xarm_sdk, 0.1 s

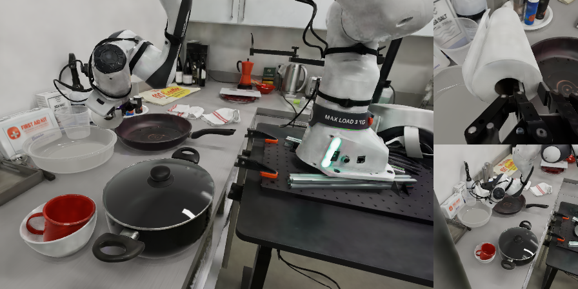R 690 -103 141, 47 -60 -65, -78 -62 1, 27. Camera 170 565 434, 18 -87 -46, -97 -24 7
arm.set_servo_cartesian([689.7, -103.3, 140.5, 179.6, -49.3, -51.2])
arm.set_gripper_position(259)

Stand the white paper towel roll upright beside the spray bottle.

arm.set_servo_cartesian([688.3, -102.3, 144.3, 179.9, -49.1, -51.6])
arm.set_gripper_position(0)
